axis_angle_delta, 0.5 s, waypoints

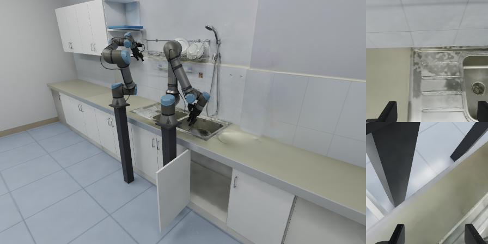R 193 -439 875, -23 44 -87, 63 75 21, 69. L 380 439 1341, 48 0 -88, -1 -100 0, 87. Camera -1088 -1492 1600, 69 61 -39, 66 -75 0

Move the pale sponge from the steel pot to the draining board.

right position: 10.6 -3.4 -5.9; rotation: -0.43 -0.31 0.85 20.1; gripper: 7.0
